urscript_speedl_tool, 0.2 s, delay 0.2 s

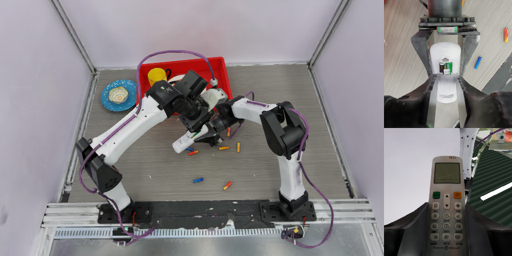R -22 772 417, -86 10 -51, 51 0 -86, 47. L -8 710 423, 42 87 24, 51 -1 -86, 26. Camera 947, -3 86 50, 100 4 0

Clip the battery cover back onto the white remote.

speedl(in_tool([-0.002, 0.009, 0.002, -0.01, 0.00, -0.02]), a=5) # right
rq_move(151) # right
speedl(in_tool([0.001, 0.001, 0.000, 0.00, 0.00, 0.00]), a=5) # left
rq_move(208) # left
